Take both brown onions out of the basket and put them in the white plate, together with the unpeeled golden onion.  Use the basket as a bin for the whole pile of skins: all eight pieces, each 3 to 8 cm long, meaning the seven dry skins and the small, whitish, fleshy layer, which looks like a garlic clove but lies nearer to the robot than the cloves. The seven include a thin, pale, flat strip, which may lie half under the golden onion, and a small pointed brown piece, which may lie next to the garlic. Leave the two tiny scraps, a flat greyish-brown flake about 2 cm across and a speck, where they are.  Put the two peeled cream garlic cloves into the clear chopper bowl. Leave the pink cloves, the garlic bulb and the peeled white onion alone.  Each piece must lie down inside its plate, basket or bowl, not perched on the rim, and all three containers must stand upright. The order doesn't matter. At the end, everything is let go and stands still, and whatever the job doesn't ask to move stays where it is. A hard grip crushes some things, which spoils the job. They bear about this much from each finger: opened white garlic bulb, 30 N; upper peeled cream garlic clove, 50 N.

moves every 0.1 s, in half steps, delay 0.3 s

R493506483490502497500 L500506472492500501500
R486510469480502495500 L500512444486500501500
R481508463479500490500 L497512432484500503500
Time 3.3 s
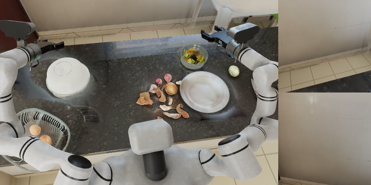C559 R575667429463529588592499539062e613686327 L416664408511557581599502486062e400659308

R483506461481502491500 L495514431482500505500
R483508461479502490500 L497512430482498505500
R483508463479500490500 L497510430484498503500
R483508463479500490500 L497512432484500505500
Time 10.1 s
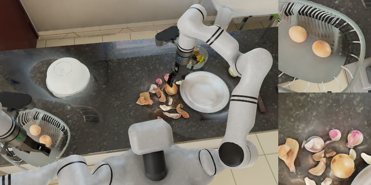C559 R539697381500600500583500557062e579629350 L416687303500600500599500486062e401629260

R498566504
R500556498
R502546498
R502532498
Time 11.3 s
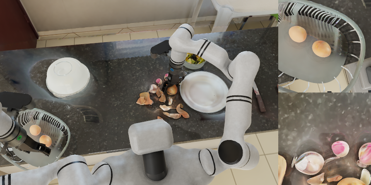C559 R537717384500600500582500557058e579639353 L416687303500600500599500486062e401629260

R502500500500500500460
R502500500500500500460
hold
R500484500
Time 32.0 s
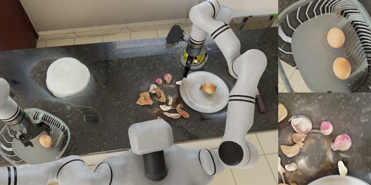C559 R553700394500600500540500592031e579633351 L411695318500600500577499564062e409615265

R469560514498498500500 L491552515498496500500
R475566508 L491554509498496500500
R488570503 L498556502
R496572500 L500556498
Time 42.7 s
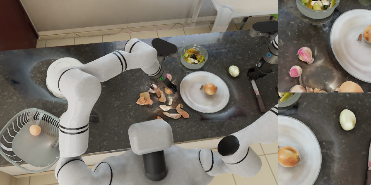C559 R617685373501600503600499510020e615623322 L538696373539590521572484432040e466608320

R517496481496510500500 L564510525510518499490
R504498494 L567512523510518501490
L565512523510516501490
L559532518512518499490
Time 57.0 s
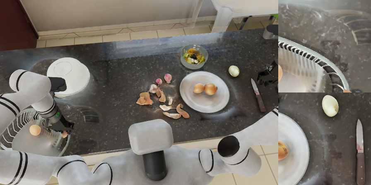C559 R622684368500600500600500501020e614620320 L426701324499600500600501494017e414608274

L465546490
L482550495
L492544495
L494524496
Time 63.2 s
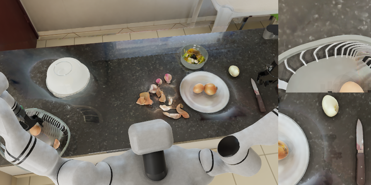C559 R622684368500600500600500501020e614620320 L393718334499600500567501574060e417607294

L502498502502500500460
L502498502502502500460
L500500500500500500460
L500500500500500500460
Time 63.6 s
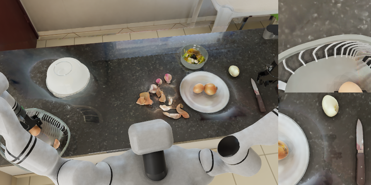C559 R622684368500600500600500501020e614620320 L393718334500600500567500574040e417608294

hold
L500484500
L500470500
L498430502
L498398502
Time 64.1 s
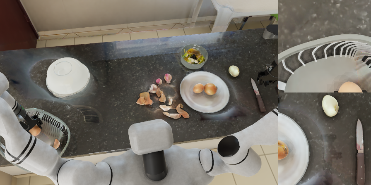C559 R622684368500600500600500501020e614620320 L393716334500600500568500574040e417607292

L498428506
L500476504
hold
hold
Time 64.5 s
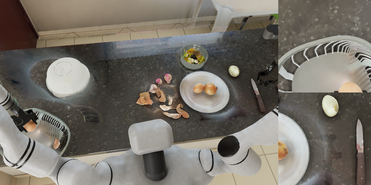C559 R622684368500600500600500501020e614620320 L393702335500600500568500574040e418606289

hold
L524486502500506498490
L552472508500514498490
L563466514502516496490
L567478517502520496490
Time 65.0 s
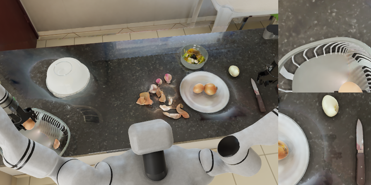C559 R622684368500600500600500501020e614620320 L396701334500600500569500572040e419605288

L569490515502524496490
L569496515502526494490
L567498515502524494490
L571498515502524496490
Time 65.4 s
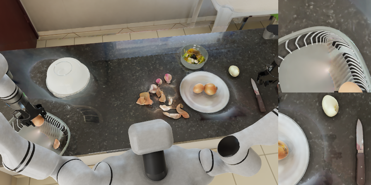C559 R622684368500600500600500501020e614620320 L408697337503600500577497563040e420604286

L571498515504524496490
L569500513504526496490
L571500513504526494490
L571500513502524494490
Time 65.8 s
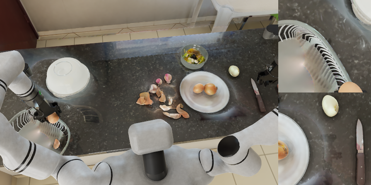C559 R622684368500600500600500501020e614620320 L421697340507600502587493550040e421603286

L569500513502524496490
L571500513504526496490
L569500513504524496490
L569500513504524496490
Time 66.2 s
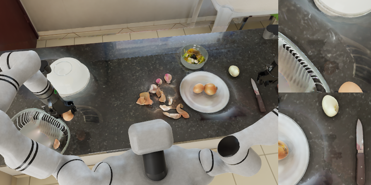C559 R622684368500600500600500501020e614620320 L437697342511599503594488532040e424601288

L571500513504526496490
L569502513504524496490
L567502511504522496490
L571502511504524496490
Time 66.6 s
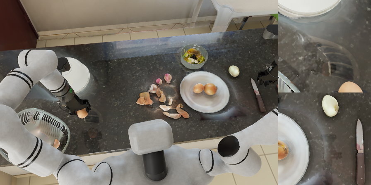C559 R622684368500600500600500501020e614620320 L449697345514599504597485517040e427600291

L569500511504524498490
L569502513504524498490
L571502513506524496490
L567502513506522496490
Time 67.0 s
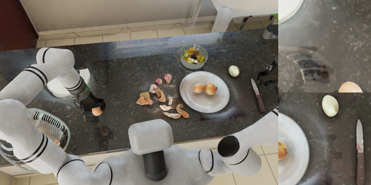C559 R622684368500600500600500501020e614620320 L465697348518598505598482499040e432599295

L567502511506524496490
L573500513506526496490
L569500513506522496490
L567502513506522498490
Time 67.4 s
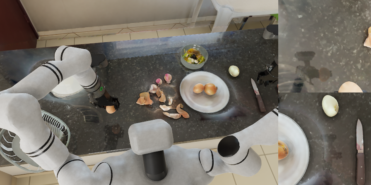C559 R622684368500600500600500501020e614620320 L477697350521598506597480484040e436598299

L571502513506524496490
L571502513506522496490
L567504513506522496490
L571502513506524496490
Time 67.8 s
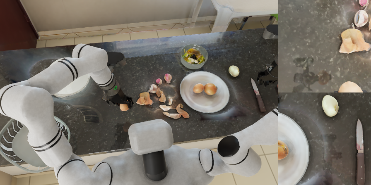C559 R622684368500600500600500501020e614620320 L493696353525597507591479465040e443599305

L569502513506522496490
L569502511508522499490
L573502511508522499490
L571502511508522497490
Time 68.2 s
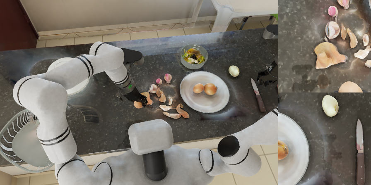C559 R622684368500600500600500501020e614620320 L504696355528596508585479452040e449600309

L569504513508522497490
L573504511508524497490
L571502511508522497490
L569504511508522499490
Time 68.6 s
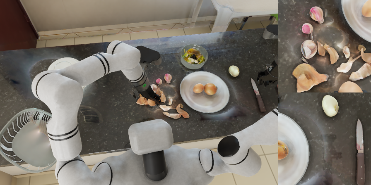C559 R622684368500600500600500501020e614620320 L520696358532594509575481436040e457602314

L571504513508524499490
L569504511508522497490
L567504511508520497490
L571504511510522499490
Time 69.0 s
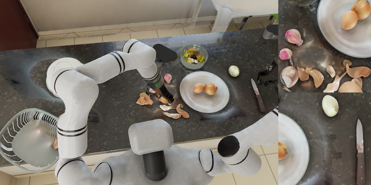C559 R622684368500600500600500501020e614620320 L534696361535593510563484424040e465606318

L572504509508522499490
L570506509508522499490
L571506511510522499490
L570506509510520499490
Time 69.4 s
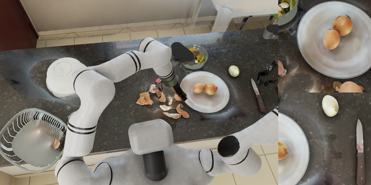C559 R622684368500600500600500501020e614620320 L548696364538592511550489414040e475612321

L566524507510522497490
L560540506510522497490
L552544506508520499490
L532526502504512500490
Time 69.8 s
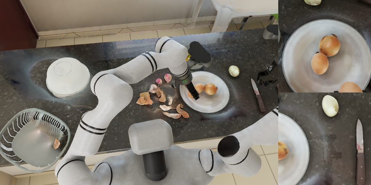C559 R622684368500600500600500501020e614620320 L561698366542590512536496407040e484619323

L514528501
L508534501502502500490
L508536501502504498490
L506530498
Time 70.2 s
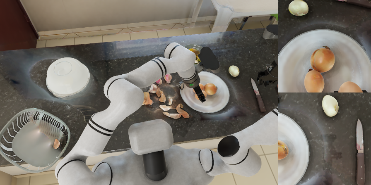C559 R622684368500600500600500501020e614620320 L567704367543590512529499404040e488625325

L504524500
L504520498
L502518500500502500490
L502518502
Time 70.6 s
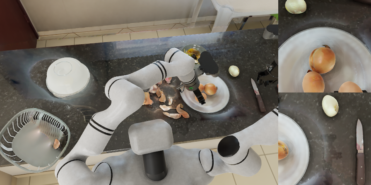C559 R622684368500600500600500501020e614620320 L568709367544589512528499404040e488626326

L504518500502502500490
L504516500
L500508500500502500514
L500504500500500500511
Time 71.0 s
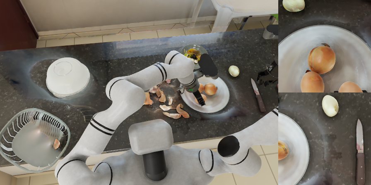C559 R622684368500600500600500501020e614620320 L568712367544589512527500404040e489628326

L500500500500500500510
hold
hold
hold
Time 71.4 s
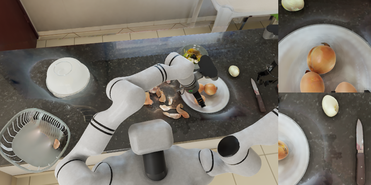C559 R622684368500600500600500501020e614620320 L569713367544589512527500404050e489628326

hold
hold
L488464495
L475426490
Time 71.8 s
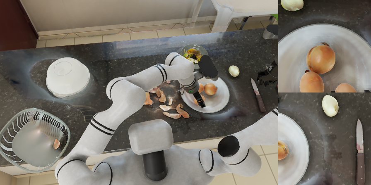C559 R622684368500600500600500501020e614620320 L568712367544589512526500403050e488626326

L461426487499504508500
L451450485501510518500
L443478480500512522500
L441490480501512520500
L435496479498512522488
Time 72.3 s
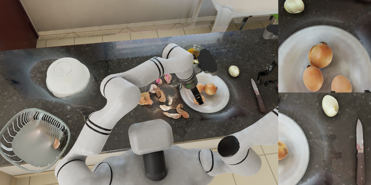C559 R622684368500600500600500501020e614620320 L559701364537593510521502402050e486621324

L435498479498512522488
L437498480498512522492
L437498478498512522500
L463498487499506512500
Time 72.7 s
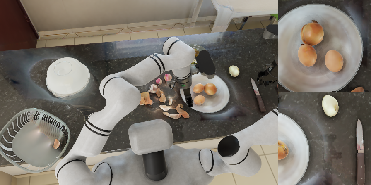C559 R622684368500600500600500501020e614620320 L548700360525597506513503401040e486619322

L467498490499506510500
L461498489497508514500
L459498487497506514500
L478500494499502508500
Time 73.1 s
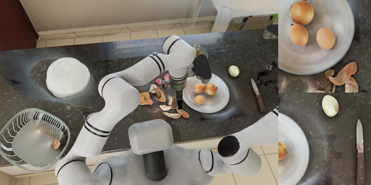C559 R622684368500600500600500501020e614620320 L538700356513599504505503400039e486617321

L480500493499504508500
L480500495499504508500
L480502493497504508500
L482502495500502506500
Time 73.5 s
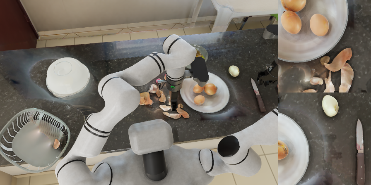C559 R622684368500600500600500501020e614620320 L534700355508600502502502400039e486617320

L484502497500502506500
L484500497
L484500497500502504500
L486498497500502504500
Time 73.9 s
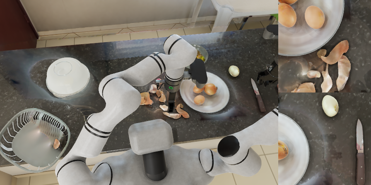C559 R622684368500600500600500501020e614620320 L530700353503600501500501400039e486617320

L492498499
hold
hold
hold
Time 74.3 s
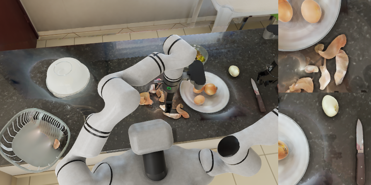C559 R622684368500600500600500501020e614620320 L528700353501600501499501400039e486617320

L516516501
L536532501
L536550499
L528558496
L514562497
L504564496
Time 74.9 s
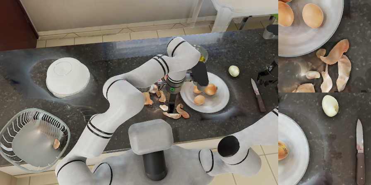C559 R622684368500600500600500501020e614620320 L533705353501600502499502400039e489620320

L498554498
L498544498
L498534498
L498526498
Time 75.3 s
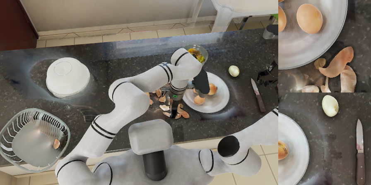C559 R622684368500600500600500501020e614620320 L535716353501600501499501400039e492624322

L498518498
L498514500
L498510498498500502483
L498508500500500502483
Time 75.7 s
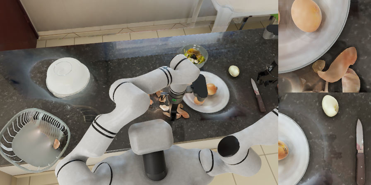C559 R622684368500600500600500501020e614620320 L535721353501600501499501400039e492625323

L498506498500500500489
L498506498
L500502500500500500476
L500502500500500500477
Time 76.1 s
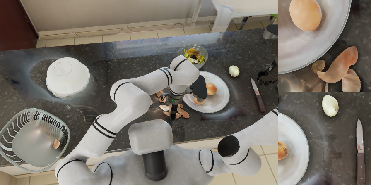C559 R622684368500600500600500501020e614620320 L535722353501600501498501400023e492626323

L500488500500500500484
L500472500500500500484
L502430500500500500484
L504396498
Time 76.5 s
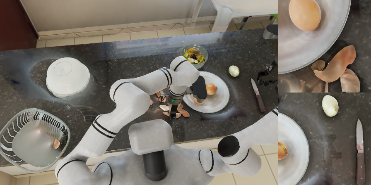C559 R622684368500600500600500501020e614620320 L534722353500600501498501400016e492625322

L508426501
L506476500
hold
hold
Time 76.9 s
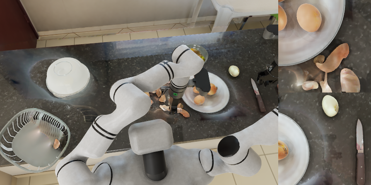C559 R622684368500600500600500501020e614620320 L535707353500600501499501400016e492623321

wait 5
L478482496
L454464493
L438460494
L434470493
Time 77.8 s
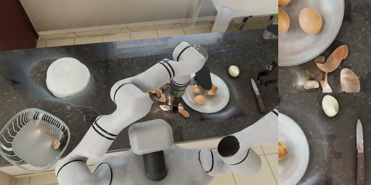C559 R622684368500600500600500501020e614620320 L533707352500600500498500400016e490621320

L428482493
L426490493
L424494493
L426494493
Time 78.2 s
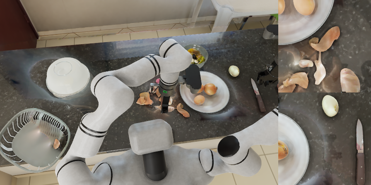C559 R622684368500600500600500501020e614620320 L521701350500600500497500400016e479611318

L426494493
L426496493
L424498493
L426498493
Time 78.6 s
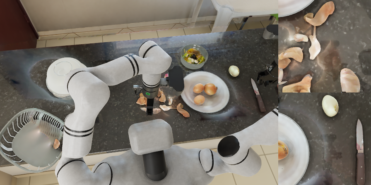C559 R622684368500600500600500501020e614620320 L505701347500600500498500400016e464604315

L426496491
L426496491
L426498491
L426498491
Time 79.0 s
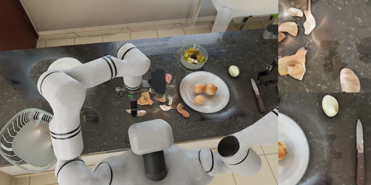C559 R622684368500600500600500501020e614620320 L492701345500600500497500400016e453601312

L427498489
L427498489
L426498491
L426498491
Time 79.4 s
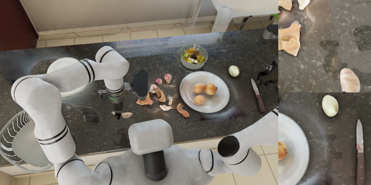C559 R622684368500600500600500501020e614620320 L476701342500600501497501400016e441600306

L427500489
L427500487
L427500487
L427500487
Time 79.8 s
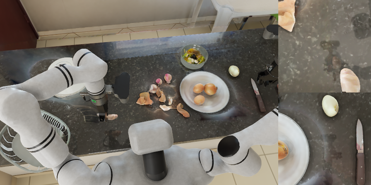C559 R622684368500600500600500501020e614620320 L464701340500600501497501400016e432601301

L427500487
L427500487
L427500487
L425500485
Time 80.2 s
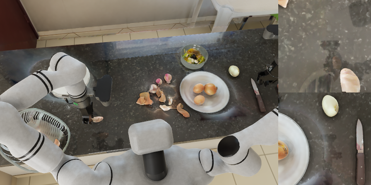C559 R622684368500600500600500501020e614620320 L450701338500600501497501400016e424603294

L427498487
L427498487
L427500487
L425500487
